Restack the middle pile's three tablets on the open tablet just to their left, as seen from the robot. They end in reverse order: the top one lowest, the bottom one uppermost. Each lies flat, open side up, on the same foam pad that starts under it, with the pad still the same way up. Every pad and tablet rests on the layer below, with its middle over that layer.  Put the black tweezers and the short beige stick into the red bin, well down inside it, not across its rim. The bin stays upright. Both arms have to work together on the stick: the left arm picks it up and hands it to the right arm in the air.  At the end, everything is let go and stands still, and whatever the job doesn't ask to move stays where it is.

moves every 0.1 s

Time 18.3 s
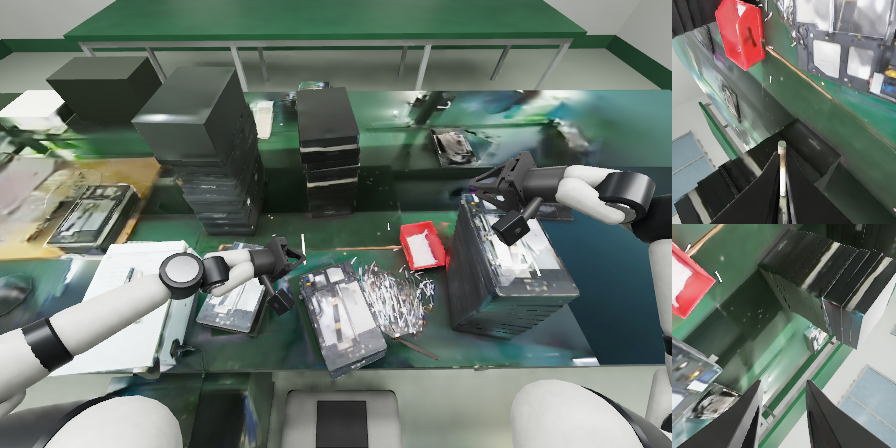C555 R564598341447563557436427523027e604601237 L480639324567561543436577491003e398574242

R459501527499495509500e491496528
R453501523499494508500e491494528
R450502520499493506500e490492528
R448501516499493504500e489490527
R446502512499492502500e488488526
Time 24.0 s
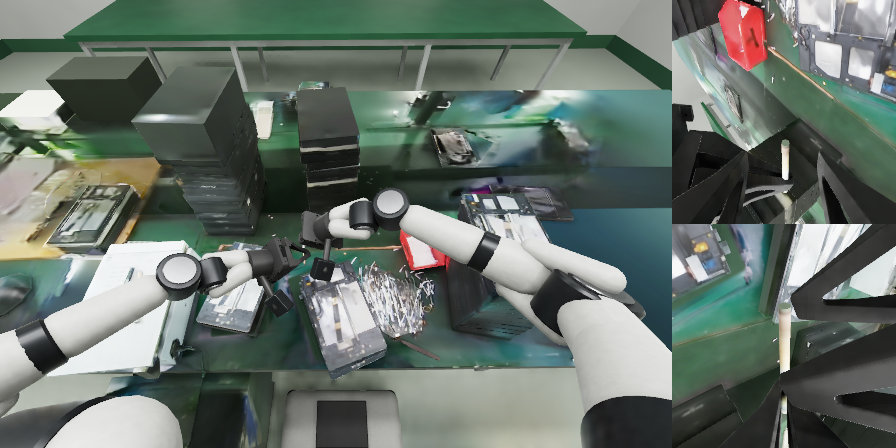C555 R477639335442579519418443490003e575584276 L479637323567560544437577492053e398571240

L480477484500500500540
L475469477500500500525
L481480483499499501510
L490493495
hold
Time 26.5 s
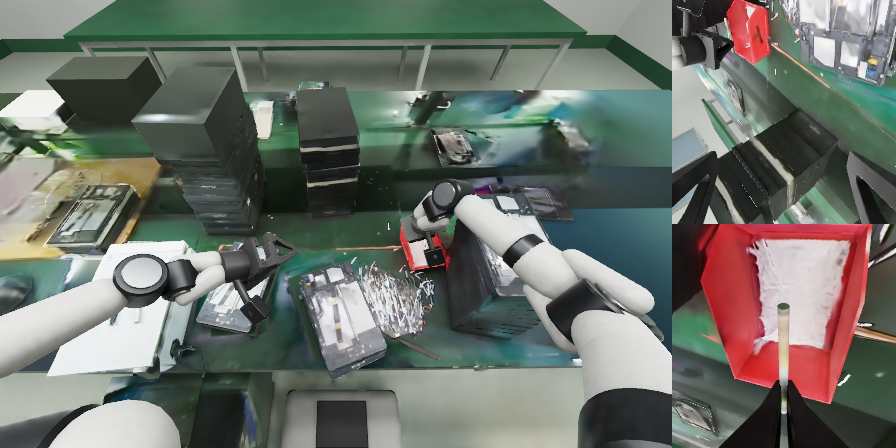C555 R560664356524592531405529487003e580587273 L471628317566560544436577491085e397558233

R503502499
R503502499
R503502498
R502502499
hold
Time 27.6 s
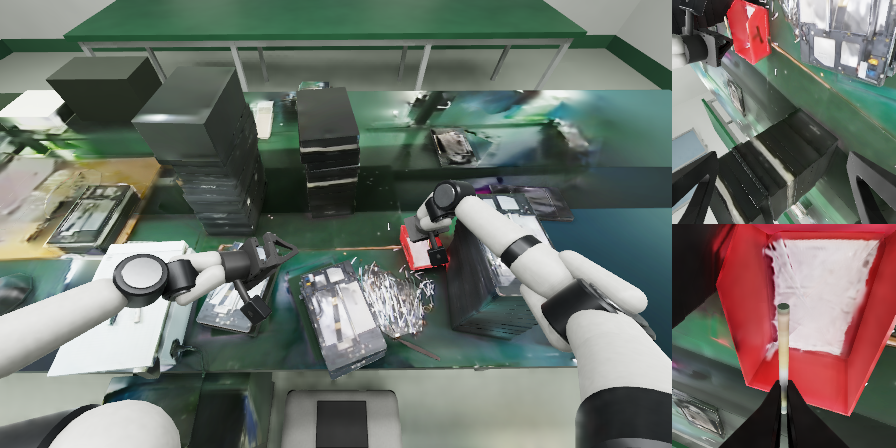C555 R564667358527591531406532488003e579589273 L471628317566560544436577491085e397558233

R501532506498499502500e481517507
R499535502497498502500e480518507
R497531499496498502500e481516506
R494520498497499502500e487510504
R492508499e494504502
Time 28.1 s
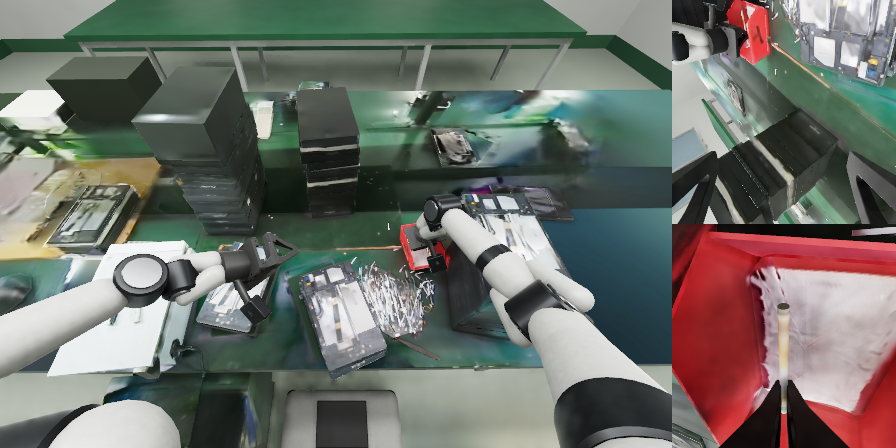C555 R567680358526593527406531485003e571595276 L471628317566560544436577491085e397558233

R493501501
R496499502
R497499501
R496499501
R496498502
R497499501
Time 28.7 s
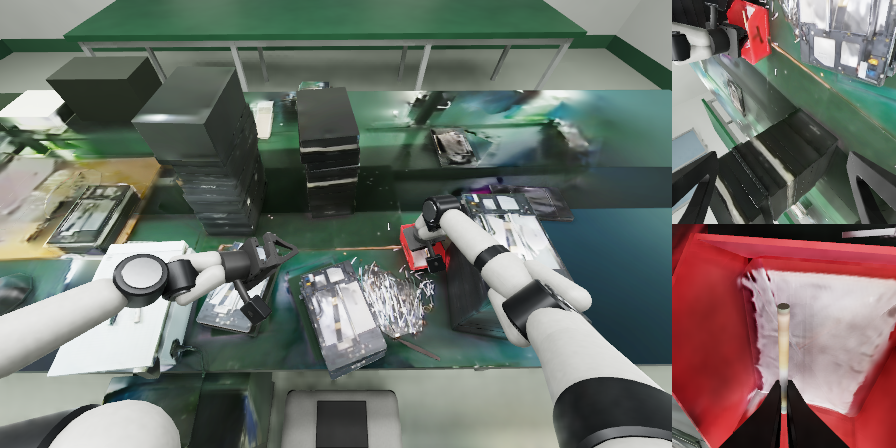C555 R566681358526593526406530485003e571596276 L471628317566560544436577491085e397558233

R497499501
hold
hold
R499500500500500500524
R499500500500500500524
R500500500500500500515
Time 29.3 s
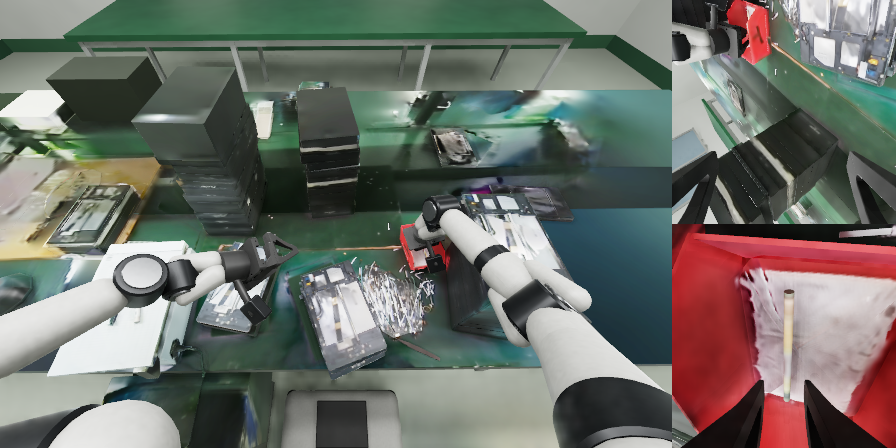C555 R566681358525593526406530485026e571596276 L471628317566560544436577491085e397558233

hold
hold
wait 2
R499497500
R499494499
R500487498
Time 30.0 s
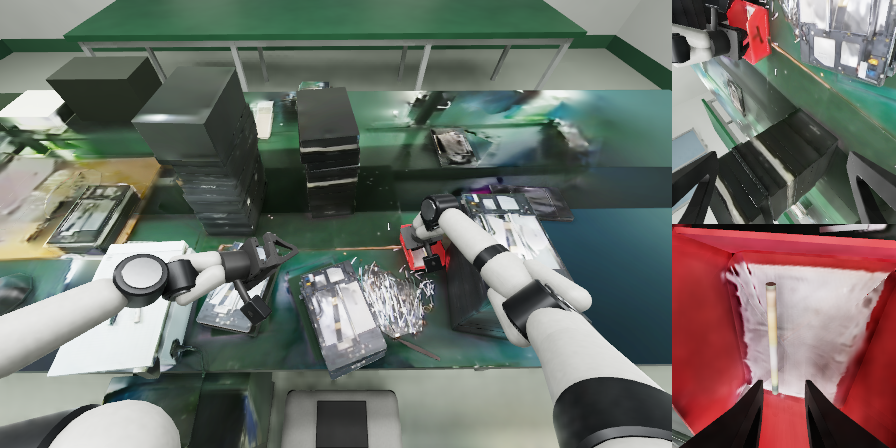C555 R563679358523594526405528484026e572595276 L471628317566560544436577491085e397558233

R502481498e512487498
R505473497e516483496
R504464498
R502458498
R503459497
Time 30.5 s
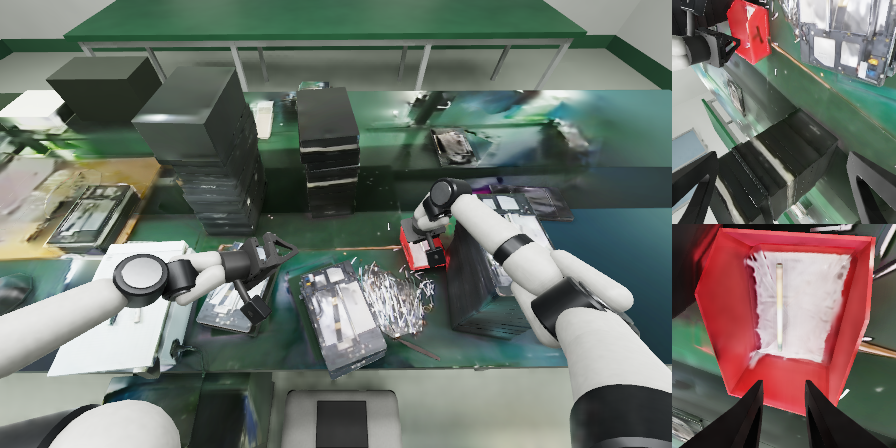C555 R561665355523594526405527484026e578589274 L471628317566560544436577491085e397558233

R505475499
R506490501
R506499499
R505501498
R505501499
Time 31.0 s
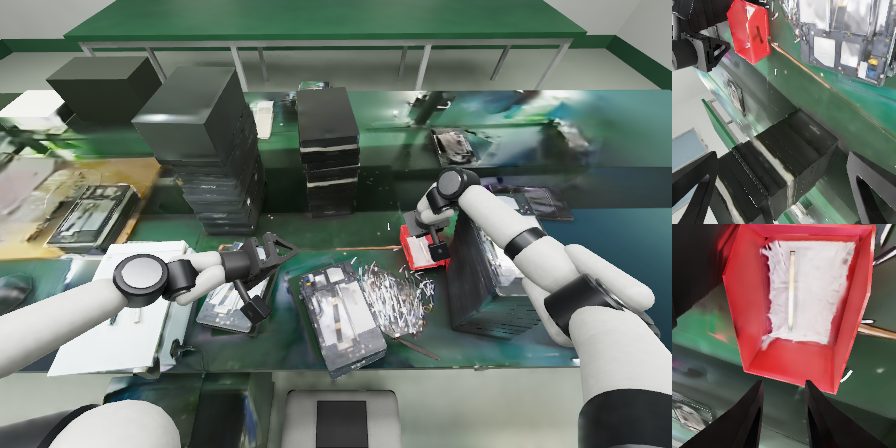C555 R561660356523593527405528485026e579586274 L471628317566560544436577491085e397558233

R504501499
R503501499
R502501499
hold
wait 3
R497500500501500502500e502500499
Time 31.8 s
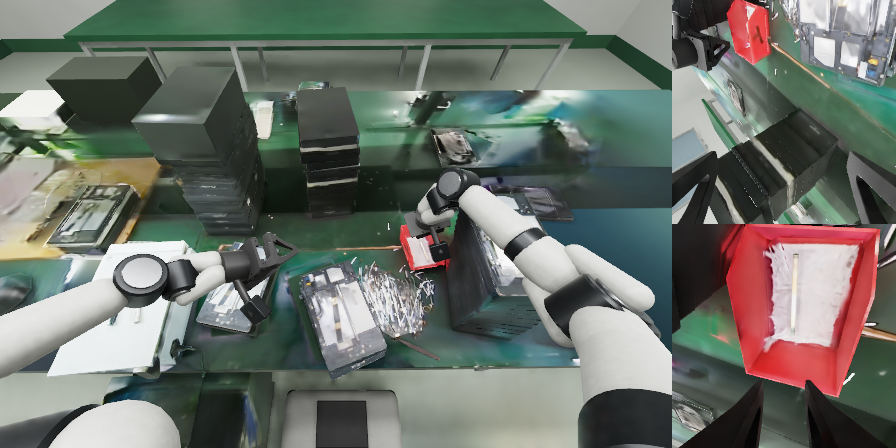C555 R562660356524593527406529485026e580586273 L471628317566560544436577491085e397558233

R487500500502501506500e503500498
R473501501502502513500e504499497
R458499501503504520500e504499497
R448495500504506525500e507498495
R443490499504507528500e508497494
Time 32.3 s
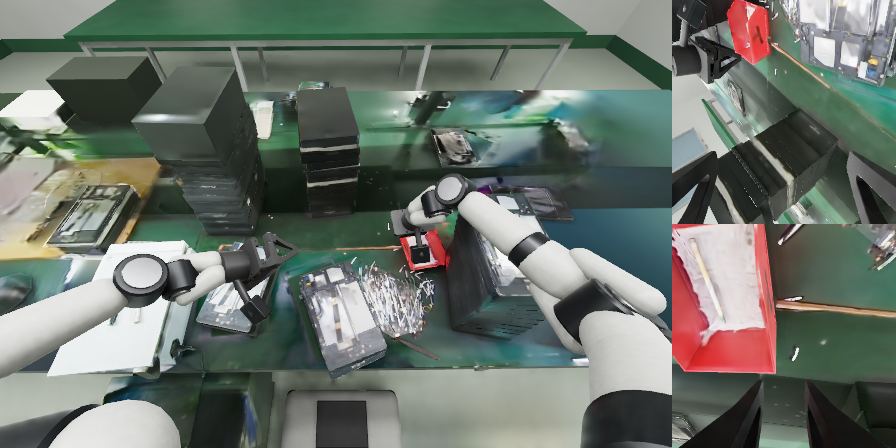C555 R545660356499595531400502492026e582585271 L471628317566560544436577491085e397558233

R443487498502510531500e509497493
R445481498501512532500e509496492
R450477498501515532500e510496491
R456476497499517532500e511496490
R467476498497519530500e510496491
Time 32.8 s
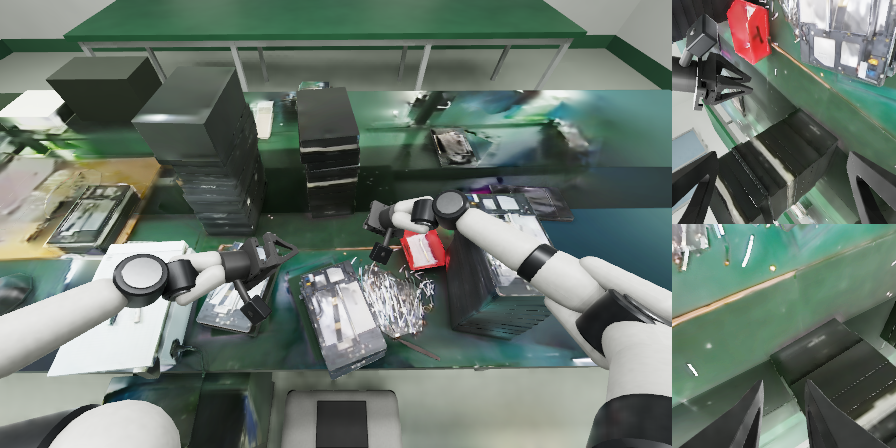C555 R519650354458583538415450516026e587584268 L471628317566560544436577491085e397558233

R477480499495521527500e510496491
R486484499494521523500e509496491
R493489500494520520500e508496492
R499493500494519516500e507496493
R503496500495516512500e506496494
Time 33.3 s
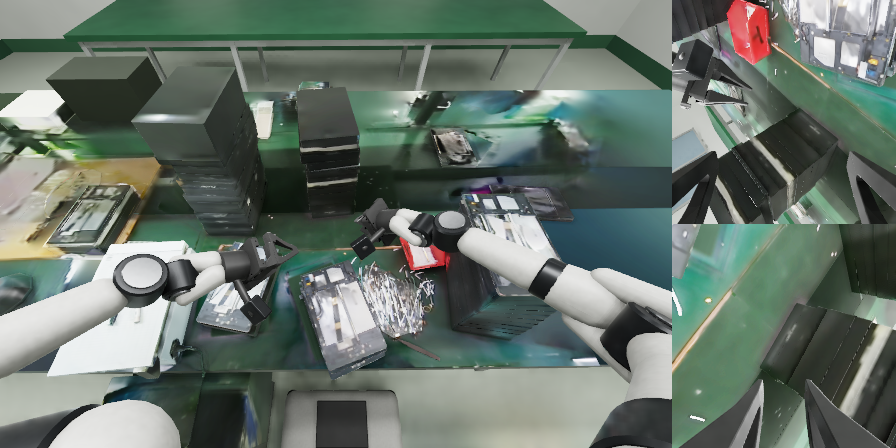C555 R513646353446570546448429547026e590582264 L471628317566560544436577491085e397558233

R503496501496512509500e504497496
R503497502498508506500e502498497
R502496503500504503500e501499499
R500496502
R500496503
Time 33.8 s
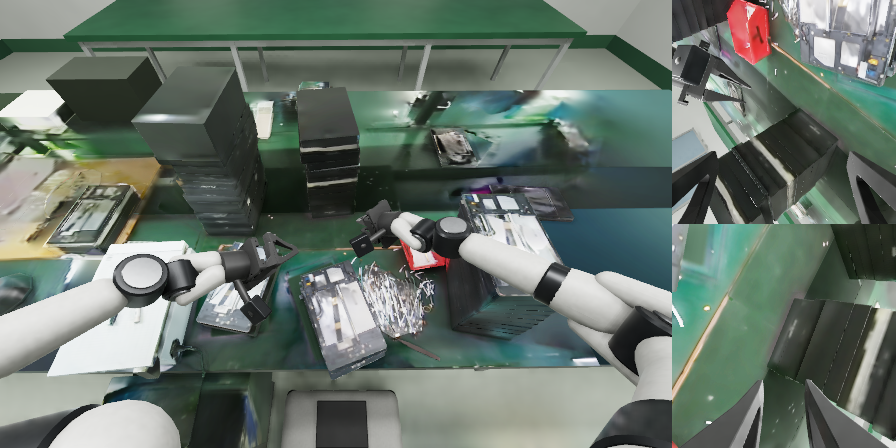C555 R514646352446568549456427553026e591582262 L471628317566560544436577491085e397558233

R500497503
R500497503
R500498503
R500498502
hold
R500499500500501501500e500499500
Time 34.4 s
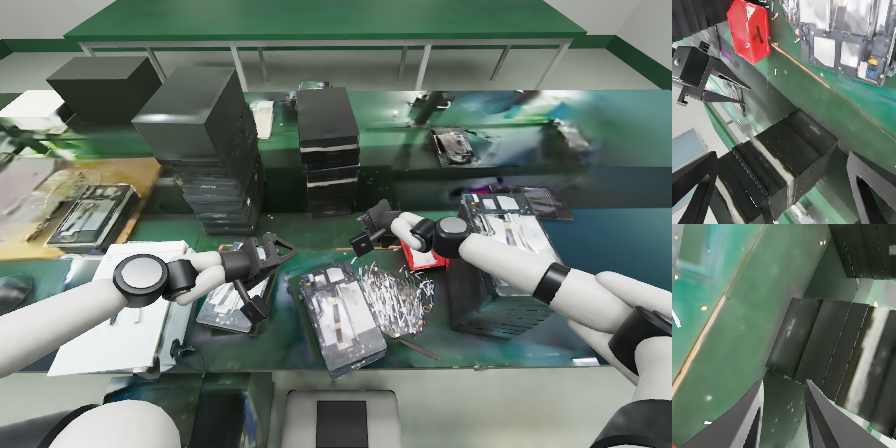C555 R514645353445568550458427553026e592582262 L471628317566560544436577491085e397558233

R502501499498505502500e501499498
R505504497495509505500e503498496
R509506493493514507500e505497494
R515511490490518507500e506496492
R520517484487522507500e507495491
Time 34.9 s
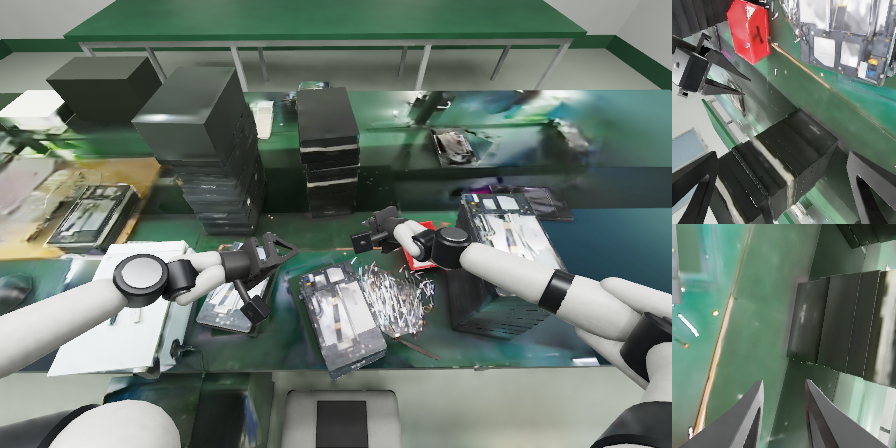C555 R519648350451568554480431569026e593581260 L471628317566560544436577491085e397558233

R525524478484524505500e508495490
R530530468482526503500e508495489
R534533459480527500500e508494488
R537538446477526497500e508493488
R537536437475524494500e508493488
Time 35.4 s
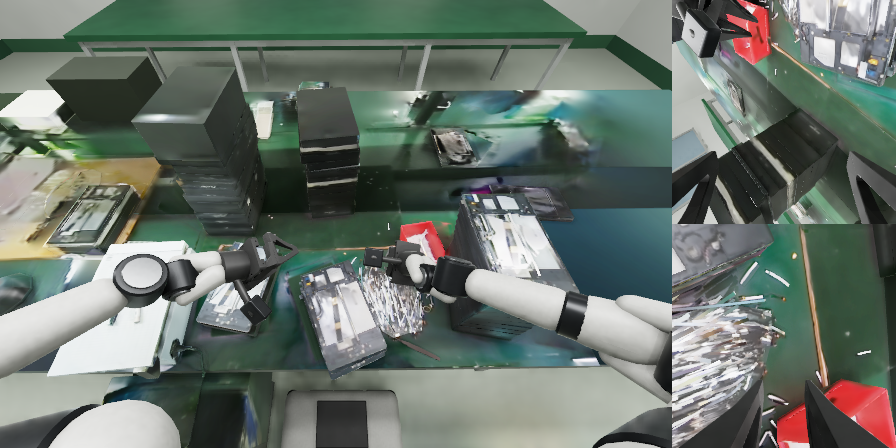C555 R535665329474586544519460589026e597578255 L471628317566560544436577491085e397558233

R536532429475521492500e508493488
R532525426475517491500e507493488
R529519424476514491500e506494489
R524511431479511491500e505494490
R520505439482508492500e504496492
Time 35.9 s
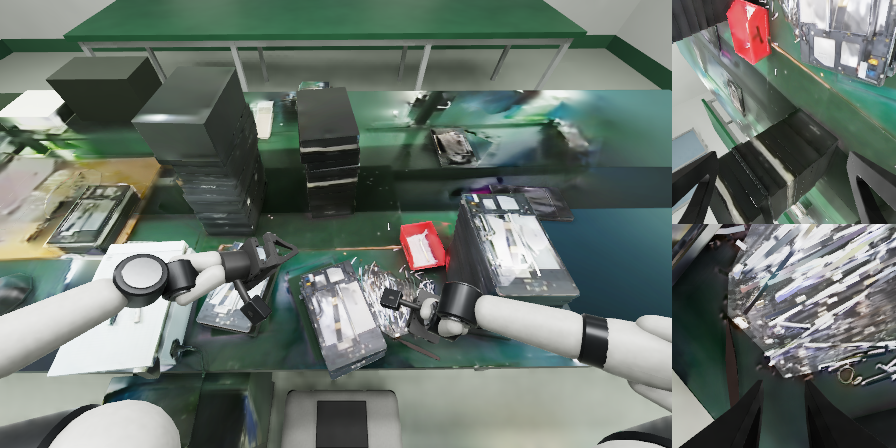C555 R549675293497600509541493591026e600575250 L471628317566560544436577491085e397558233

R514501454486505494500e503497494
R508500473492503496500e502498497
R503501488496501498500e500500499
R500500496
R498500498
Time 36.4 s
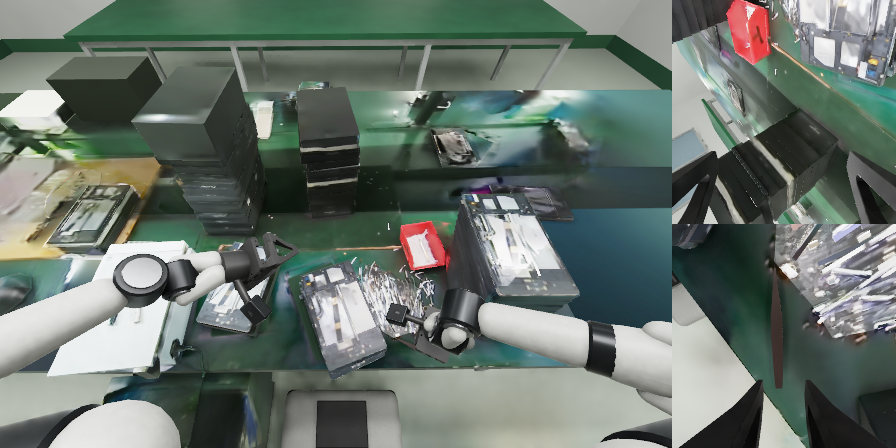C555 R552675284502600499544500590026e600575249 L471628317566560544436577491085e397558233

R498500498
R498500498
R498500498
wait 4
R499512499e499508501
R497535498500499501500e495524505
R496543498e493530506
R497526498e496518503
R497507501
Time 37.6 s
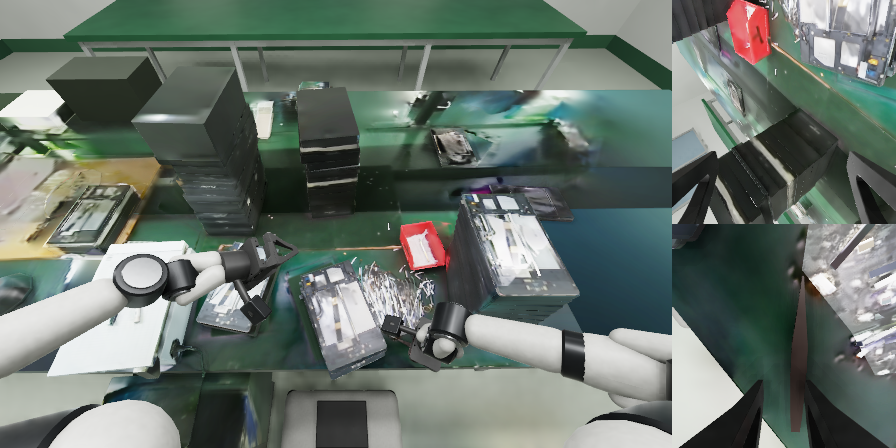C555 R551687280501600496543503590026e599583250 L471628317566560544436577491085e397558233

R500500506
R501499506
R501499506
R501499505
R501500504
R501500503
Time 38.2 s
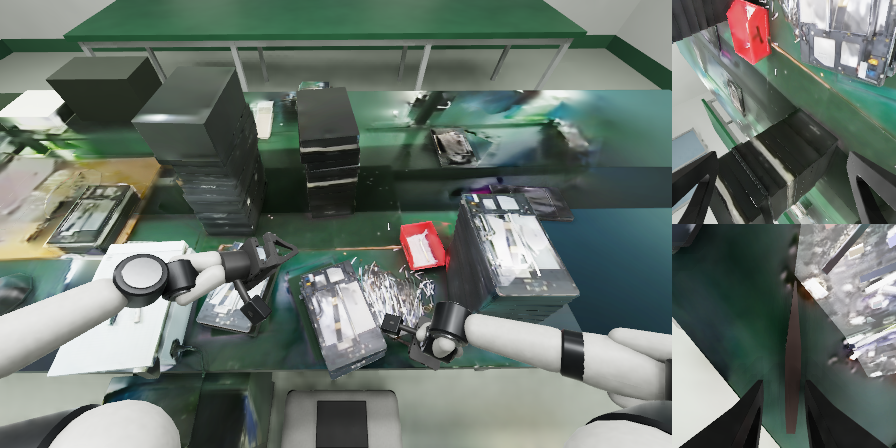C555 R551687282501600498543502590026e599583250 L471628317566560544436577491085e397558233

hold
hold
hold
R501501502
R502501504
R501502502
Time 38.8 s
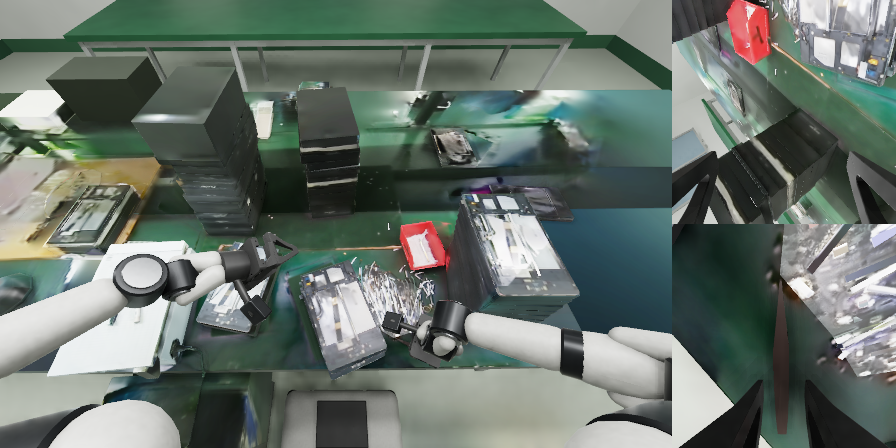C555 R552687283502600499543500590026e598583251 L471628317566560544436577491085e397558233

R499504499
R498505497
R499505497
R499505495
R498505495
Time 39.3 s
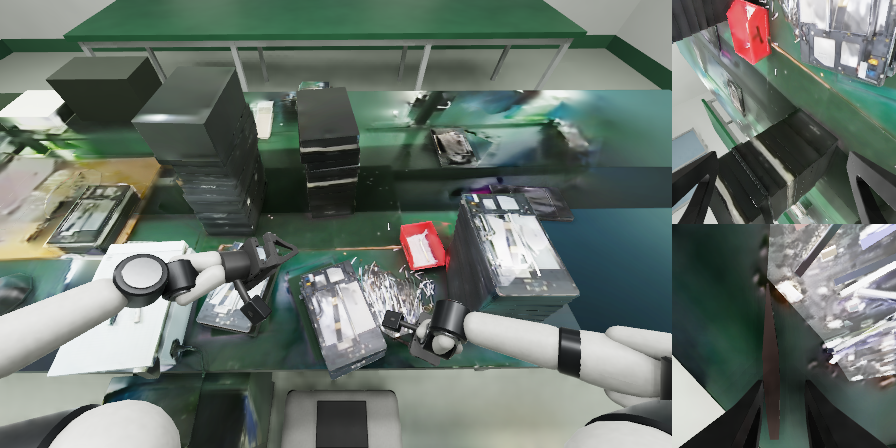C555 R552688284502600500543499590026e598583251 L471628317566560544436577491085e397558233

R498505495
R498505495
R499505495
R500500500500500500500
hold
R500500499
R500499498
R501498498
R501498498
R500498497
R500498497
R500499497499500500495
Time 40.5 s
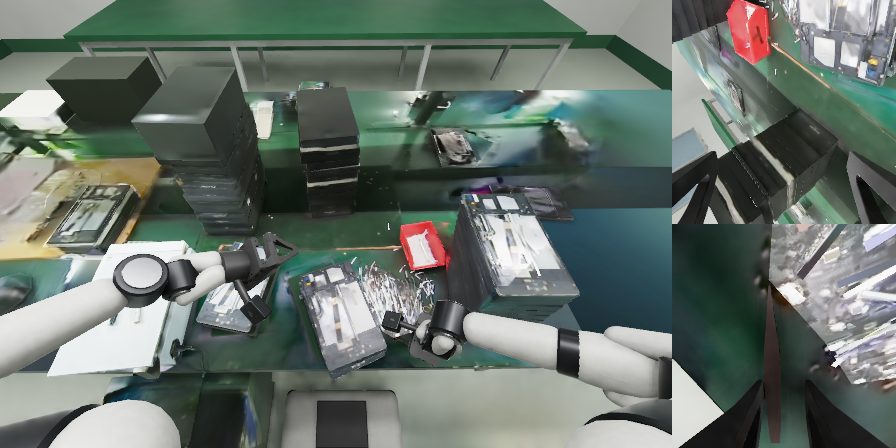C555 R552689284502600500543499590025e598584251 L471628317566560544436577491085e397558233

R500501497499500500495
R500501497499500500493
R500500497499500500493
R500500497499500500493
R500500497499500500493
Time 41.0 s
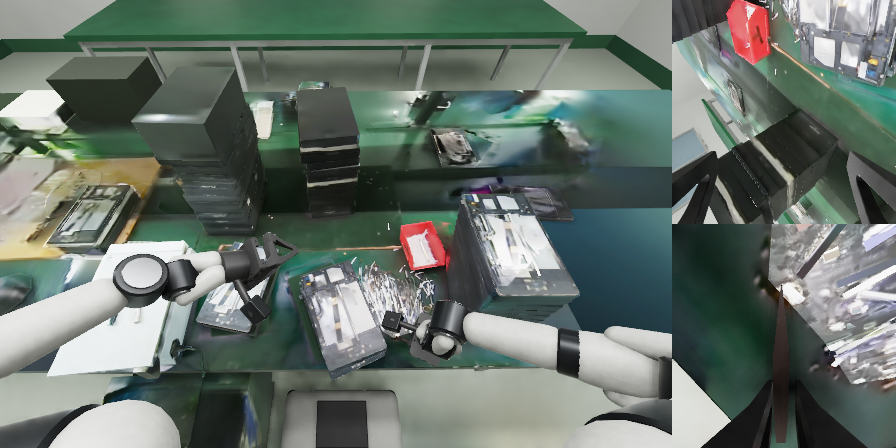C555 R552689284502600500543499590012e598584251 L471628317566560544436577491085e397558233

R500500497499500500495
R500500497
R500501498
R500501498
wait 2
R500500499
R500498499
R500496499
R500494499
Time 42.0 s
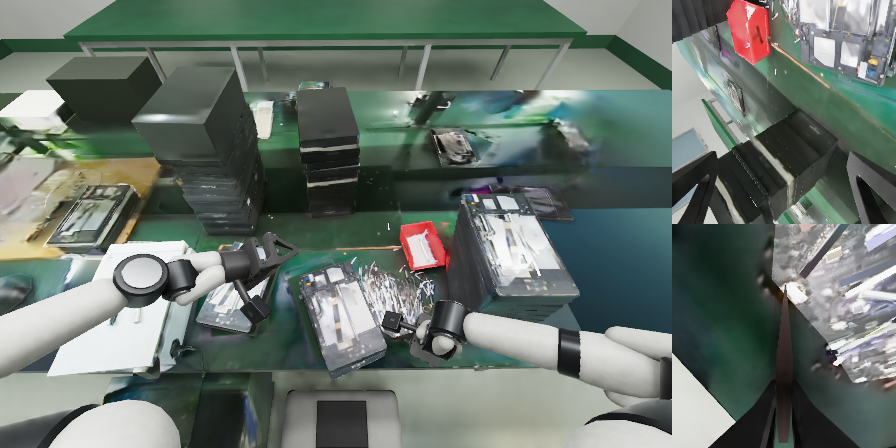C555 R552688284502600500543499590009e598583251 L471628317566560544436577491085e397558233

R500492500
R500485500
R500480500
R501471500
R501465500
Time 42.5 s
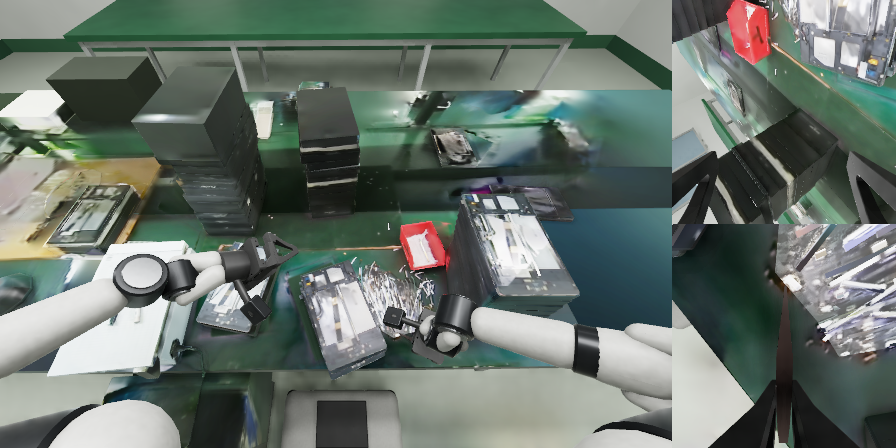C555 R551679284501600500543500590009e600578249 L471628317566560544436577491085e397558233

R501458500
R502456501
R502472502
R502490503
hold
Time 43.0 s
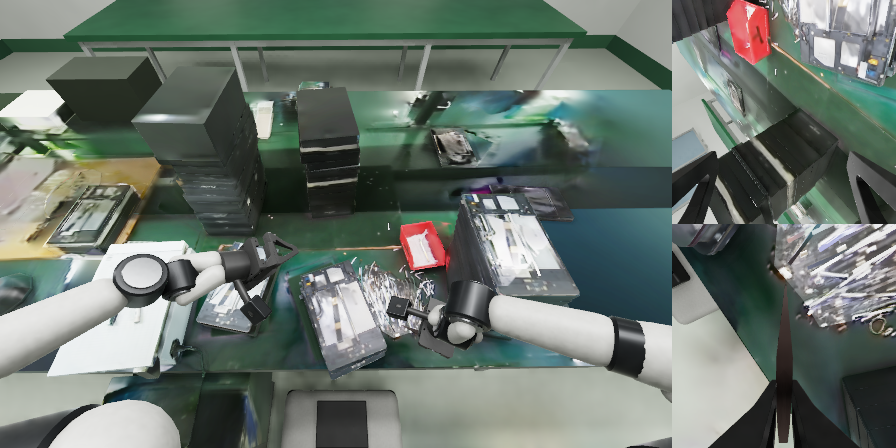C555 R551666285502600501542499591009e601568247 L471628317566560544436577491085e397558233

R501500498
R501500498
R501501498
R501501499
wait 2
R499500501501500501500e500500499
R497500508503499501500e500500500
R496501519506498502500e499501502
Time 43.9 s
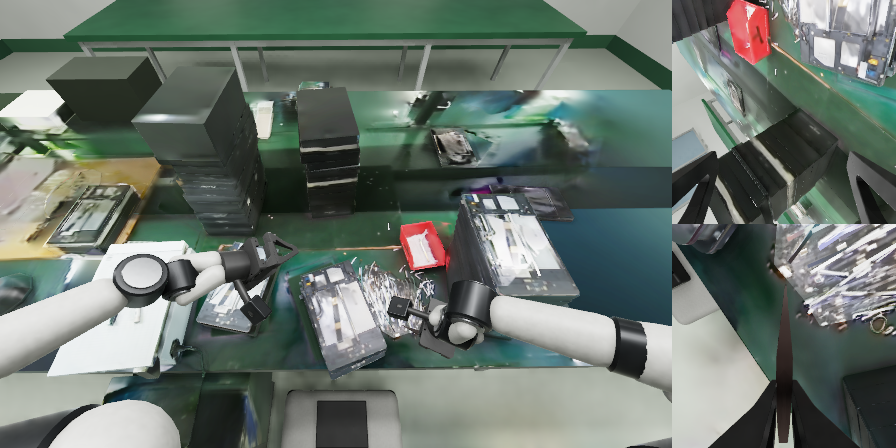C555 R551666286501600502542498591009e601568247 L471628317566560544436577491085e397558233

R491500531510496504500e498502504
R488499540513495505500e498503505
R484496549515493506500e497504507
R480493554517490507500e496504508
R477489557519488507500e496504509
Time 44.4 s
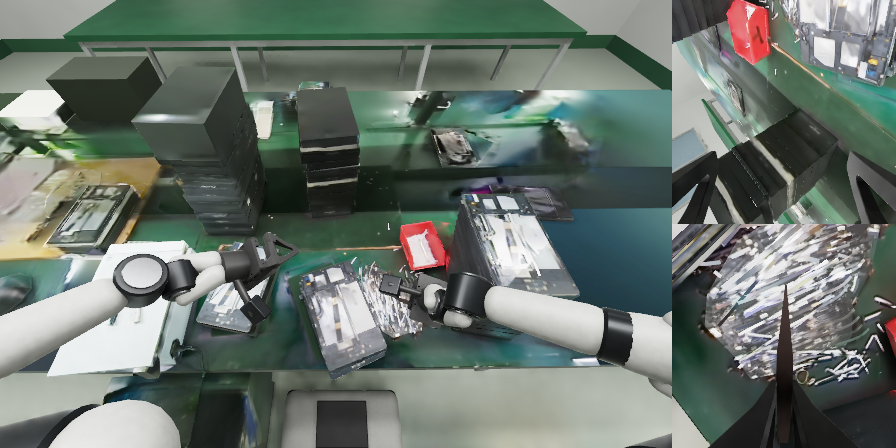C555 R545665307490596525532479592009e600570249 L471628317566560544436577491085e397558233

R474484558520486507500e495504510
R471479560521483507500e494504511
R468475558521480506500e494504511
R466472553521477504500e493505512
R463471545520474502500e492505513
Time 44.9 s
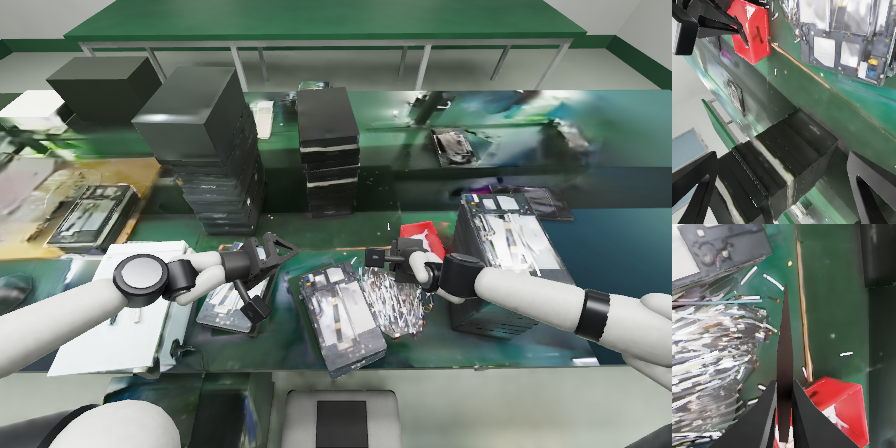C555 R531655334468581549504449586009e597572254 L471628317566560544436577491085e397558233

R462471538519473500500e491505513
R463474531519471497500e491505513
R465478523518469494500e490505514
R469485515515469491500e490504513
R475491509514469488500e489504513
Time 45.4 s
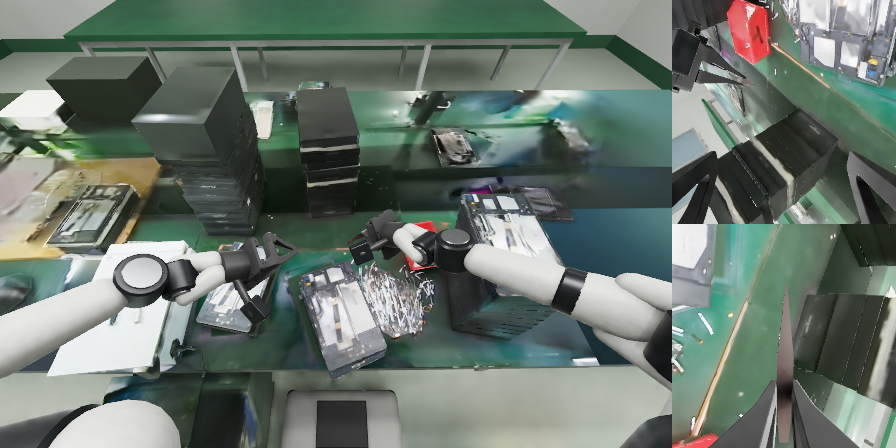C555 R515645345449570549459430558009e593575260 L471628317566560544436577491085e397558233

R480498504513469485500e489504513
R489506501511470481500e488504513
R497511500509471478500e488503513
R506515500507473476500e488503513
R515519501506475475500e488503512
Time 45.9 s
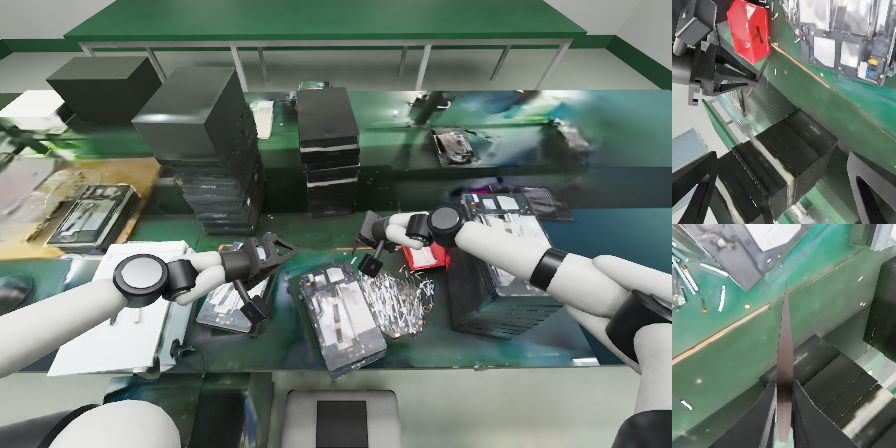C555 R514651344455583534416448515009e588577266 L471628317566560544436577491085e397558233

R524521503505477474500e488502511
R532520504504480472500e488502511
R537517507503483472500e489501510
R540513508502485473500e488501510
R543510509501487473500e489501509
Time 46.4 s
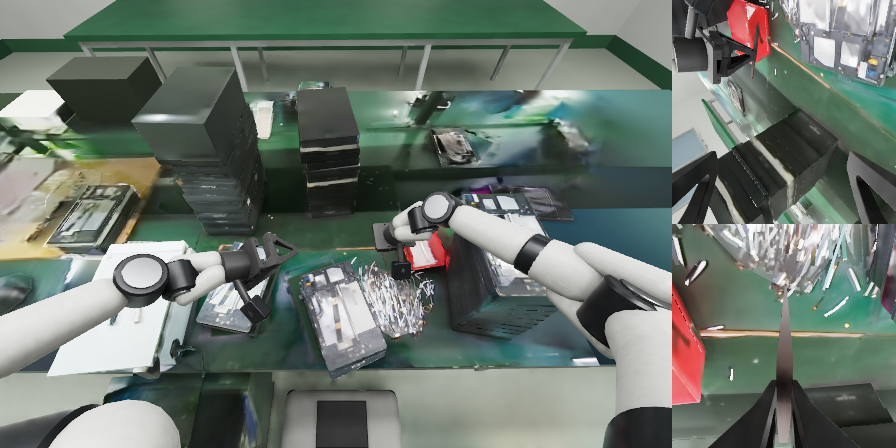C555 R533662345490596527402494484009e583578271 L471628317566560544436577491085e397558233

R543505509500488474500e489501508
R541501510500490476500e490501508
R538498509500492479500e491500507
R535496508499494481500e492500506
R531494507499496484500e493500505
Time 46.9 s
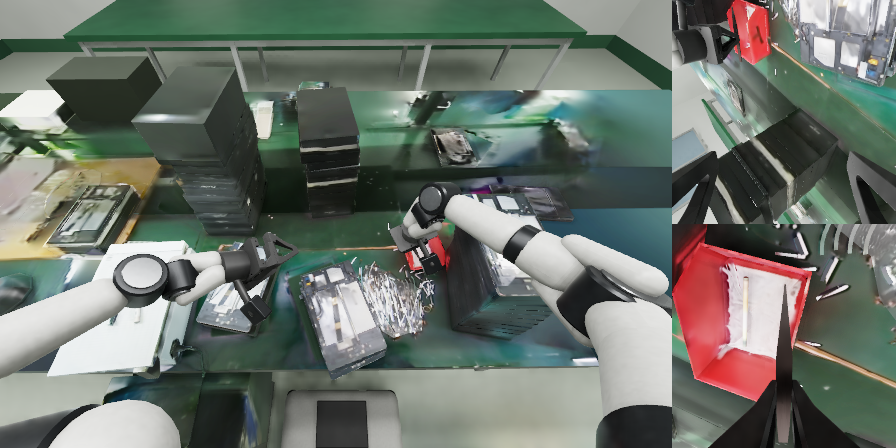C555 R553663348522594526410530469009e579579274 L471628317566560544436577491085e397558233

R523493507500497487500e494500504
R517494505500497490500e496500503
R509495504500498494500e497499502
R503496503e498499501
R501497503
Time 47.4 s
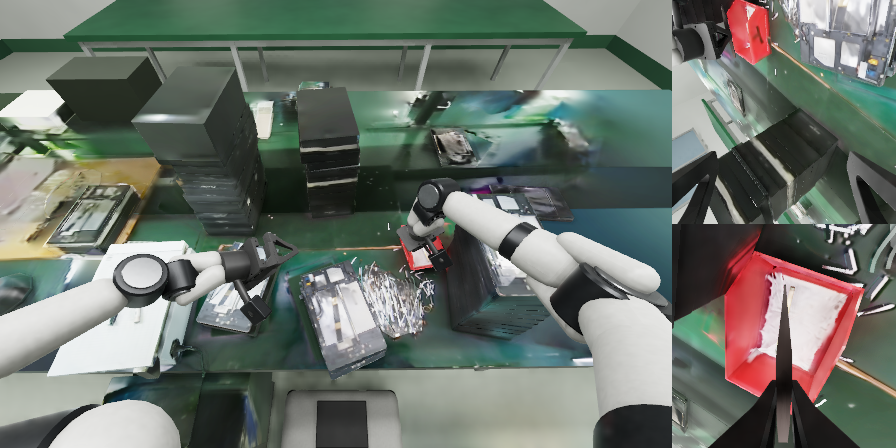C555 R559662349532591526415540466009e578579275 L471628317566560544436577491085e397558233

R501497503
R501497502
R500497502
R500498502
R500498502
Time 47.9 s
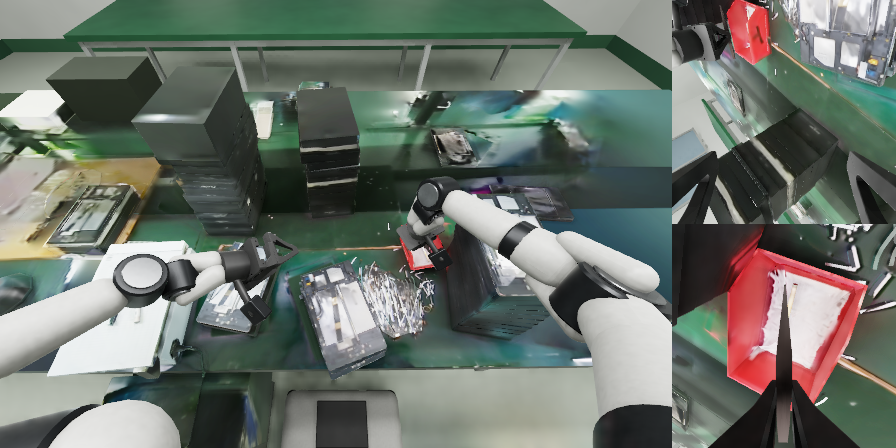C555 R559662349532591526415540466009e577579275 L471628317566560544436577491085e397558233

hold
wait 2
R507511506
R511520510
R509526507
R500521500497500503500
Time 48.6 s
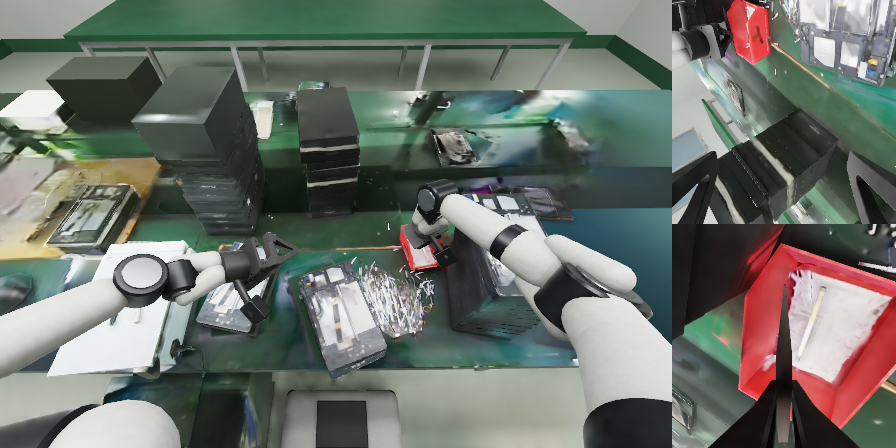C555 R565667353535590526416542466009e575582276 L471628317566560544436577491085e397558233

R495516500499500503500
R495514501
R497516501
R498517498
R497513499
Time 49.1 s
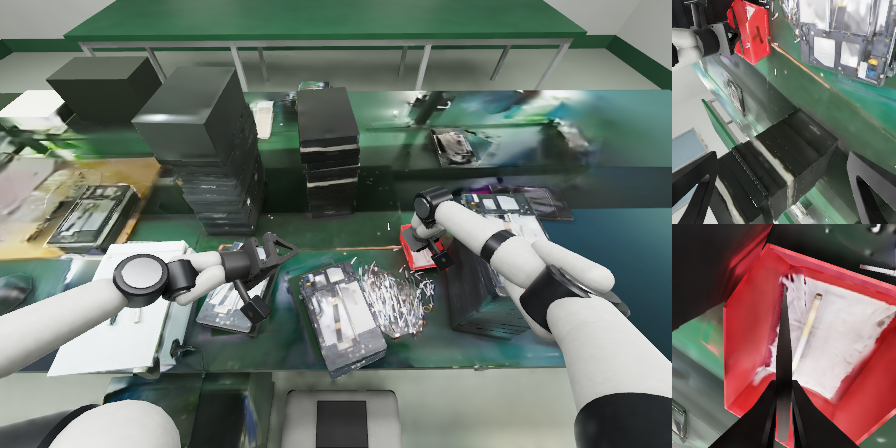C555 R565672354534590527416542466009e572585277 L471628317566560544436577491085e397558233

R496510499
R497510499e494497503
R497510499e493496503
R497508499
R495504503
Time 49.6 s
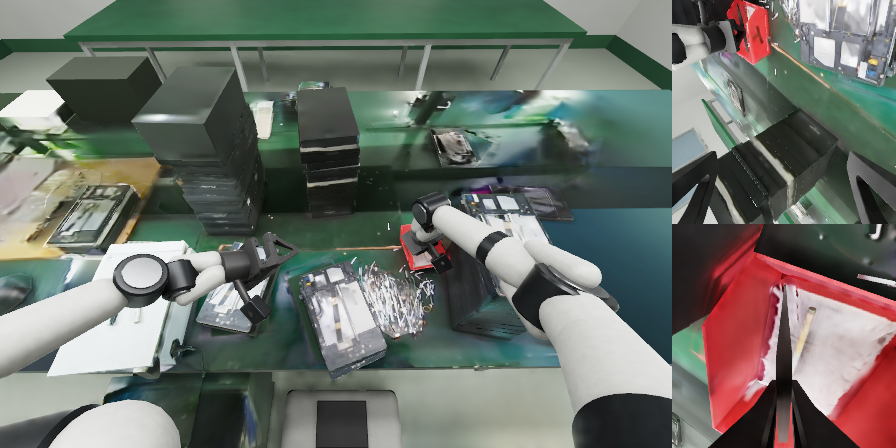C555 R566676354534590526415541466009e570585278 L471628317566560544436577491085e397558233

R495504501
R496503499
R496503499
R496503499
R497503499
R497502499
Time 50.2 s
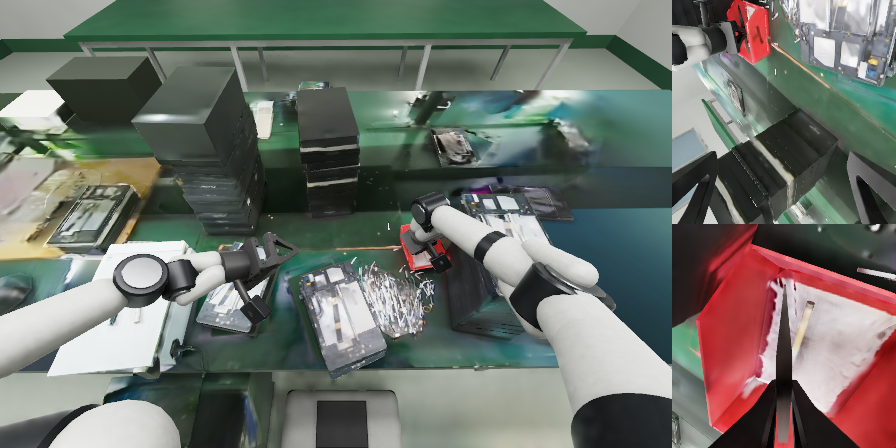C555 R565676355533591526415541466009e569585278 L471628317566560544436577491085e397558233

R498501499
hold
hold
R499501499500499501518
R500501499500499500518
R500501499499500500511
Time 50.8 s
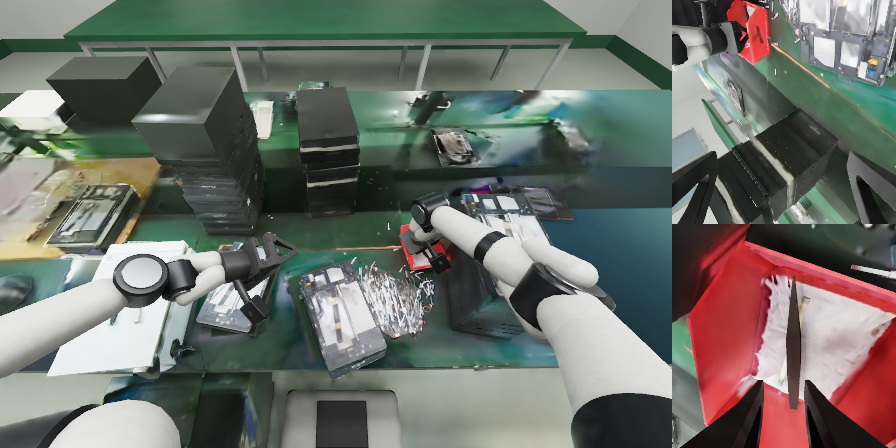C555 R564677355532591527415540466026e569585278 L471628317566560544436577491085e397558233

hold
hold
hold
R500497500
R499494499
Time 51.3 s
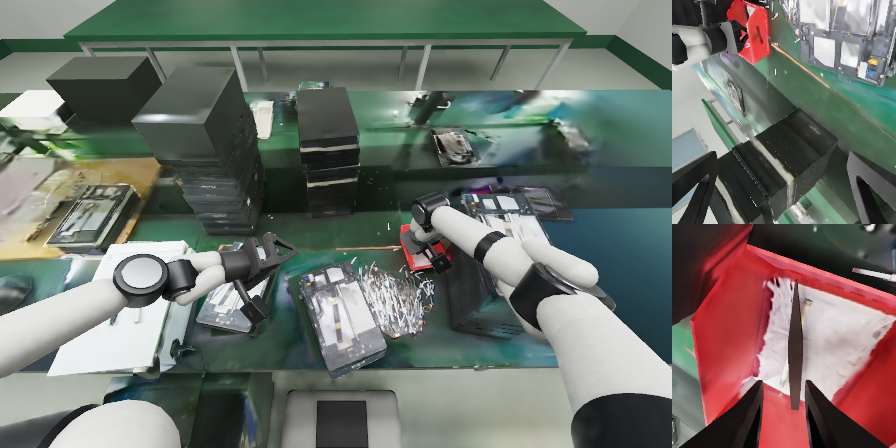C555 R564677354532591526415540466026e570585278 L471628317566560544436577491085e397558233

R498487498
R496480499
R499469500
R500464497
R498460497
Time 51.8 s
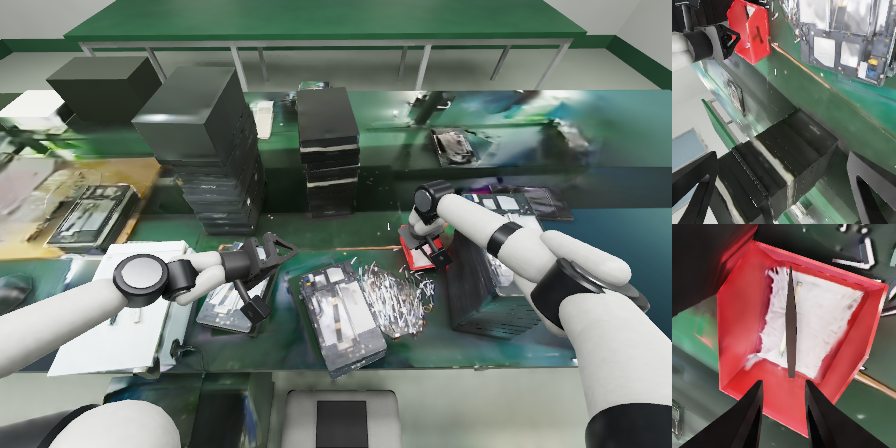C555 R561665352531592525414538466026e573580277 L471628317566560544436577491085e397558233

R499459497
R501475499
R503490500
R504500499
R503500499
